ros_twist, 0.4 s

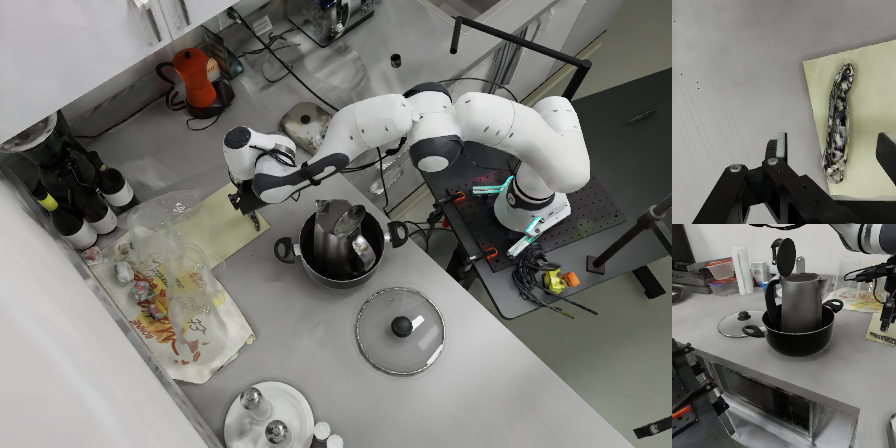R 720 -296 66, 0 1 -100, 100 9 0, 67. Camera 780 503 1447, -17 -42 -89, -93 37 0

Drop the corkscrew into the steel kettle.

twist: {linear: {x: 0.023, y: 0.061, z: -0.044}, angular: {x: -0.01, y: 0.01, z: -0.01}}
gripper: {position: 0.046}
